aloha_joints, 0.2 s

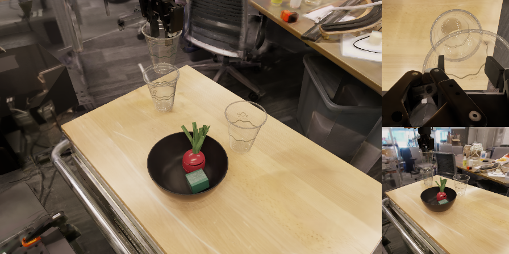R joints 12 13 6 -96 -1 108 18, 595 182 209, -2 1 -100, 0 100 1, 54. Camera 211 -345 542, 48 53 -70, 74 -67 0
[0.203, 0.223, 0.098, -1.678, -0.010, 1.885, 0.311, 0.61]

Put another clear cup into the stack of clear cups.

[0.204, 0.178, 0.098, -1.721, -0.017, 1.892, 0.315, 0.62]
